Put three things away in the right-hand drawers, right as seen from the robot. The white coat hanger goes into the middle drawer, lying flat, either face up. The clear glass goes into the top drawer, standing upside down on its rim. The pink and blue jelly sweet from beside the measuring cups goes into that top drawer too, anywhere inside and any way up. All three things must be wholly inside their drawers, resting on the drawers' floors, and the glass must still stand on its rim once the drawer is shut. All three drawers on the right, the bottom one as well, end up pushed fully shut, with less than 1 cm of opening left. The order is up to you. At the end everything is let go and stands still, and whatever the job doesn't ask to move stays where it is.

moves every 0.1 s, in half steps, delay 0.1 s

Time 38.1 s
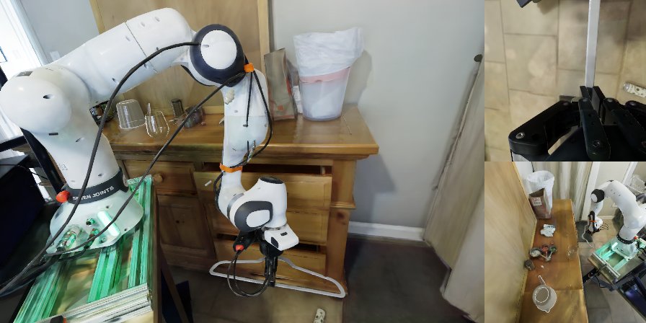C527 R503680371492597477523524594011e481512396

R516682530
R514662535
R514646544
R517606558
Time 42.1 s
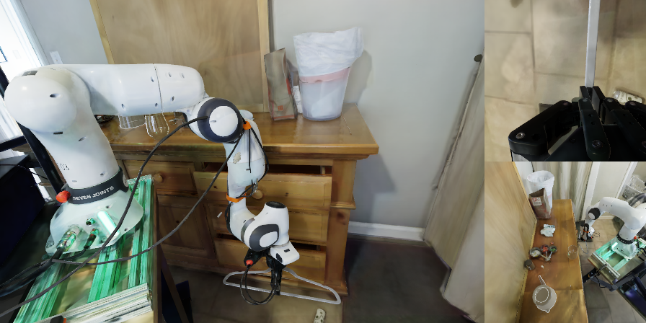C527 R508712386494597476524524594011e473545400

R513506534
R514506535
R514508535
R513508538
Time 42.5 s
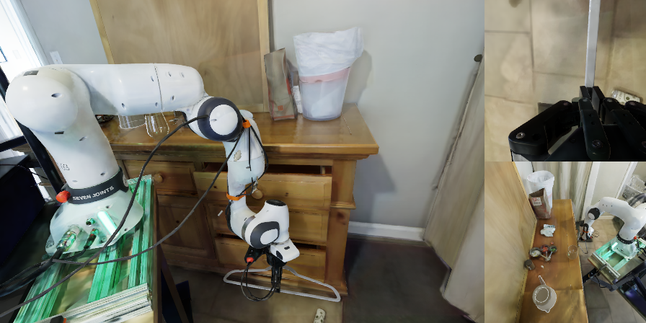C527 R509712388494597476524525594011e473544401

R513508540
R513508538
R513508538
R513510538
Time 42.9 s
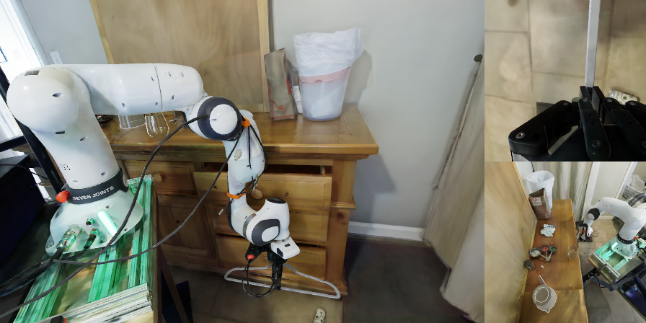C527 R509712391494597476524525594011e473544402

R512510536
R513510538
R513510540
R513510538
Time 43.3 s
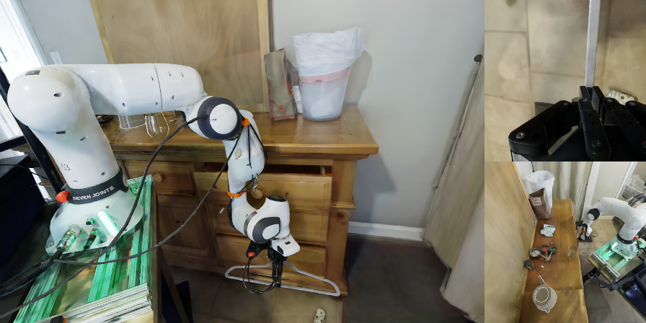C527 R510711393494597475524525594011e472544403

R511510534
R500500500500500500490
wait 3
R502502506
R506504511
R506504511
R508506516
R509508522
R509508522
R513510527
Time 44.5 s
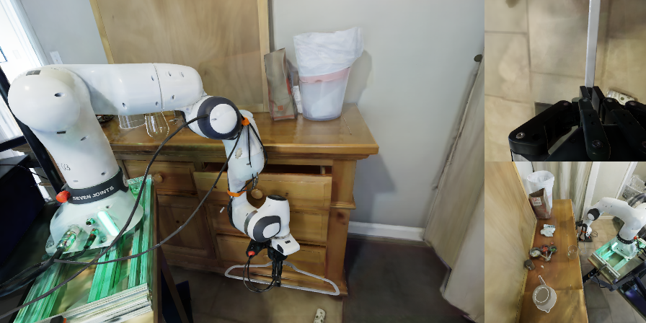C527 R509711393493596475524526594011e472544404

R514512531
R515512533
R516512530
R516512530
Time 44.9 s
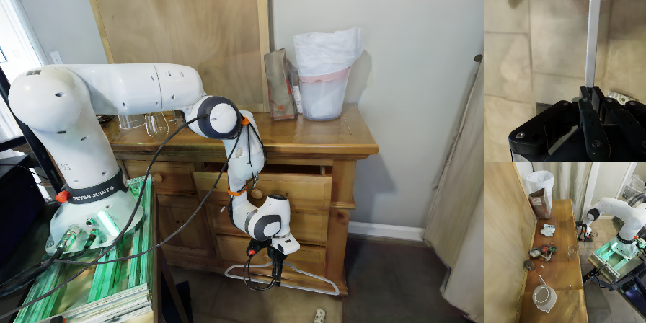C527 R509711393492596474523528593011e472544404

R516512530
R516512530
R516512530
R514512531
R514512531
R514512531
R514512531
R514512531
R514512531
R514512531
R514512531
R514512531
R514512531
R514512531
R514512531
R514512531
R514512531
R514512531
R514512531
R516512530
R516512530
R514512531
R514512531
R516512537
R518512542505500496490
R519512546507500496490
R521514552509500495490
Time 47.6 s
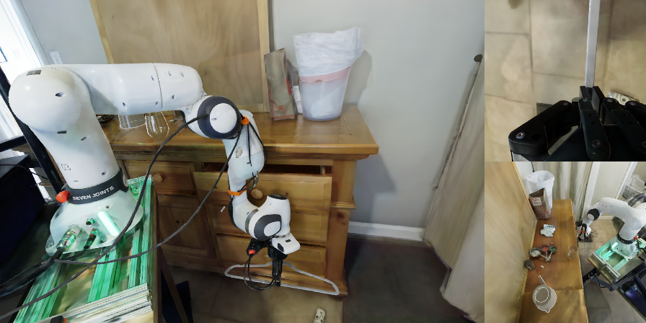C527 R509711393492596473523528593011e472544404

R523514558509500495490
R523514564511500494490
R523514564511500494490
R523514564511500494490
R523514564511500494490
R523514564511500494490
R523514564511500494490
R523514564511500494490
R523514564511500494490
R523514564511500494490
R514510525511500494490
R504506488511500494490
R494504451511500494490
R487500416509500495490
R478488389506500498490
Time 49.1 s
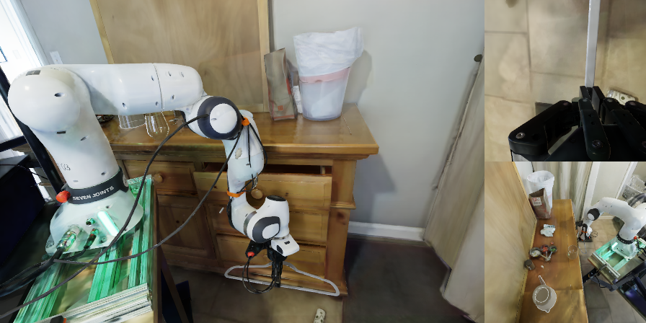C527 R509711391494597475524525594011e473544403

R476474382
R478438400
R483404422
R485360448505496503490
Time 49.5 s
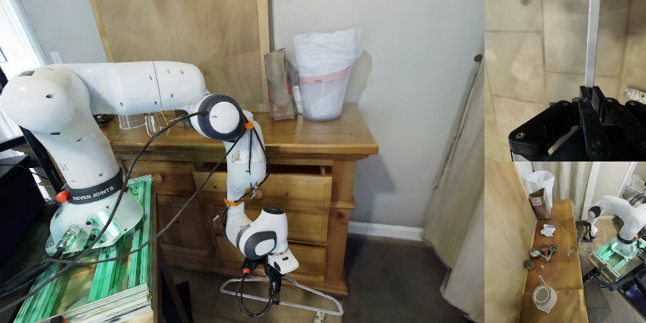C527 R506708374495597476526524593011e476540397

R484328465505496503490
R480306479506496504490
R474294485508496504490
R468288494509496503490
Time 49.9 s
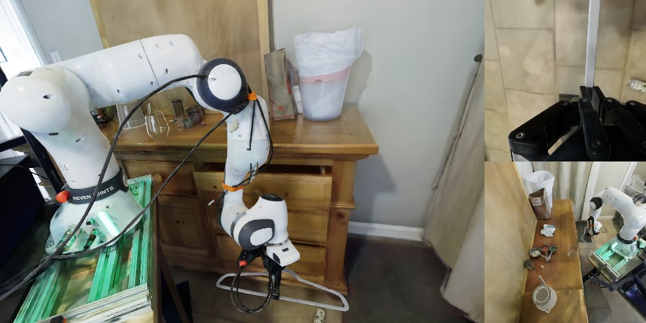C527 R506688369496597477526523594011e480521395

R463284497513496502490
R462284500515496501490
R465284501515496499490
R468284500515496499490
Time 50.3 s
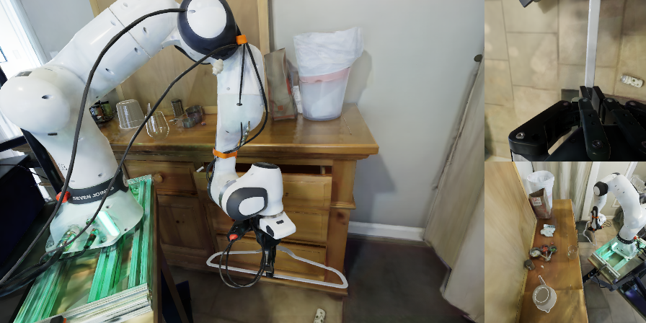C527 R502659369496598481526520595011e478492393

R471284501514496498490
R472284499515496499490
R474284498512496498490
R476282497512496498490
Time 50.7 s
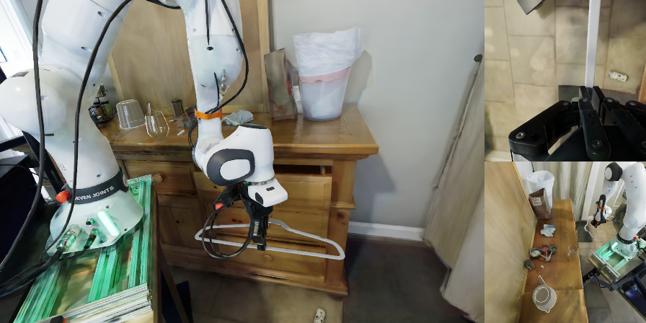C527 R498631370497599487526513596011e465464384

R478280497514496498490
R480280496513496496490
R481278494513496496490
R482286497513496494490
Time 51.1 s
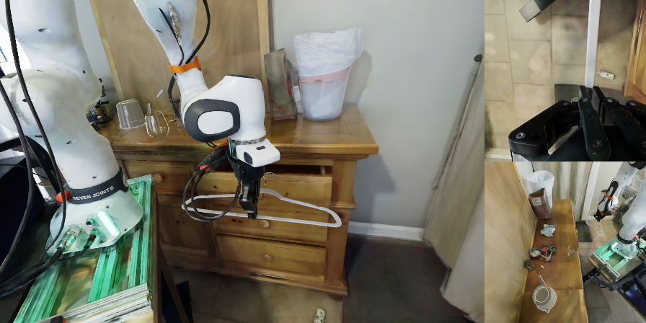C527 R494602371497600493526508596011e438442373

R484292508512496492490
R490326539510496492490
R495358567508498493490
R505408612506498494490
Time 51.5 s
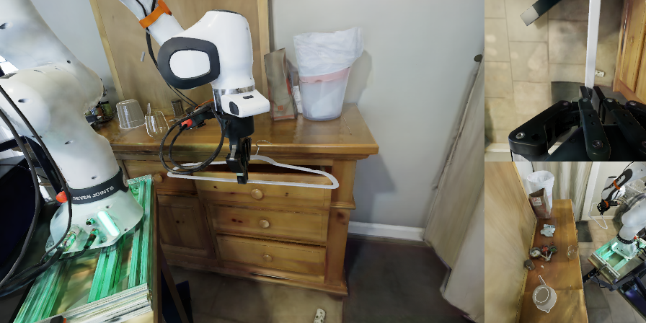C527 R491576374498600497526503597011e405433370

R515448647505498496490
R522476670
R527488678
R537492684
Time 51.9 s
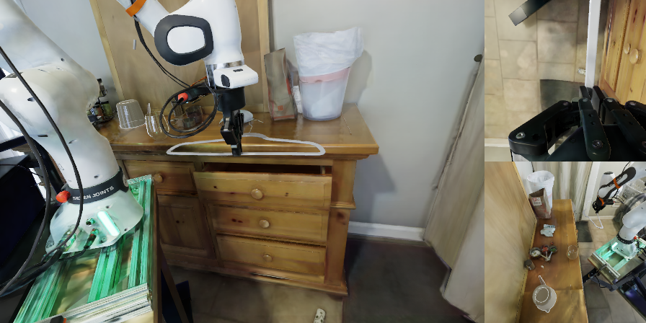C527 R488568394501600499523501597011e395433370

R545496687503504503490
R547498693505504503490
R548502697506506504490
R547514689506506504490
